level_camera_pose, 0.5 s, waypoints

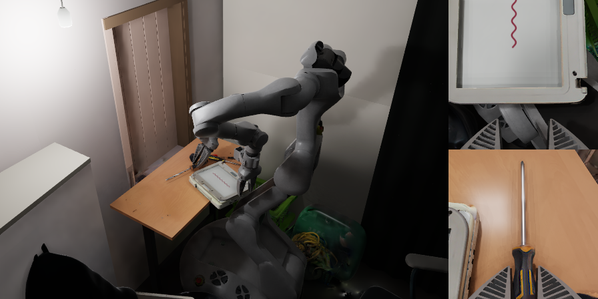R -141 1272 1732, -45 86 -23, -61 -11 79, 25. L 94 1233 1467, -9 99 13, 81 -1 59, 49. Camera 1308, 0 56 83, 100 0 0
R465818683455586477439489579025 L524808617491599513581499559049

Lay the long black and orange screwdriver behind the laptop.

R465807683455586477439489579000 L524808617491599513581499559051
